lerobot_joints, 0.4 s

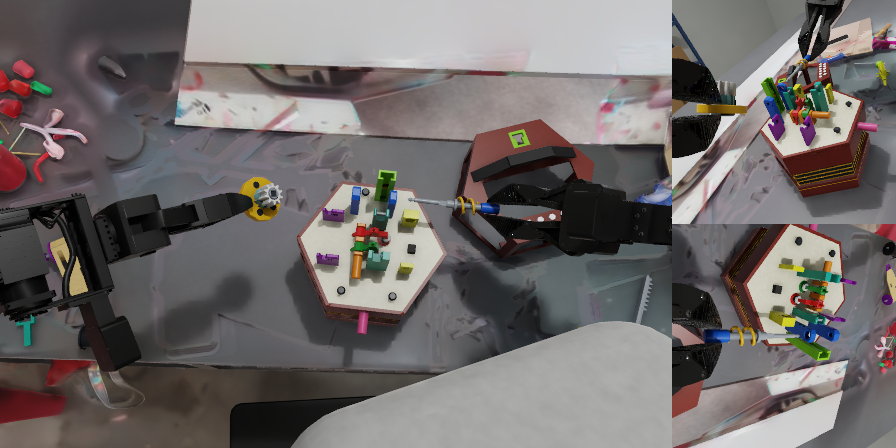R joints -46 -79 73 -124 -26 15 21, 400 -172 187, 37 60 -71, 92 -16 35, 13. L joints -81 86 -103 -121 -47 -24 -2, 391 159 273, 37 -74 -56, 8 63 -77, 9. Camera 151 56 914, 31 -2 -95, -5 -100 0
{"right_j1.pos": -45.6, "right_j2.pos": -79.4, "right_j3.pos": 73.4, "right_j4.pos": -124.0, "right_j5.pos": -26.0, "right_j6.pos": 14.7, "right_j7.pos": 20.9, "right_grip.pos": 14, "left_j1.pos": -81.5, "left_j2.pos": 86.5, "left_j3.pos": -102.8, "left_j4.pos": -121.3, "left_j5.pos": -46.6, "left_j6.pos": -24.3, "left_j7.pos": -2.0, "left_grip.pos": 10}

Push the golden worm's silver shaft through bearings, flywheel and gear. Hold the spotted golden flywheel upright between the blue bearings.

{"right_j1.pos": -45.6, "right_j2.pos": -79.4, "right_j3.pos": 73.4, "right_j4.pos": -124.0, "right_j5.pos": -26.0, "right_j6.pos": 14.7, "right_j7.pos": 20.9, "right_grip.pos": 0, "left_j1.pos": -86.0, "left_j2.pos": 78.9, "left_j3.pos": -98.9, "left_j4.pos": -132.2, "left_j5.pos": -43.6, "left_j6.pos": -16.7, "left_j7.pos": -30.5, "left_grip.pos": 0}
